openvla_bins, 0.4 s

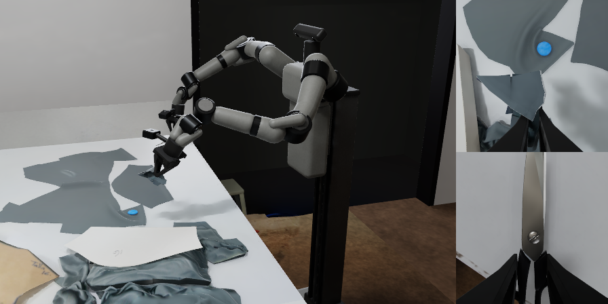R -234 -78 2364, -12 98 16, -84 -18 50, 27. L -218 67 1665, -49 75 44, 48 -19 86, 9. Base. Camera 806, 0 -94 -34

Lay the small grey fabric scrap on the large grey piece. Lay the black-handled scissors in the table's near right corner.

123 121 150 128 144 136 0 107 121 157 136 114 132 0 128 128 128
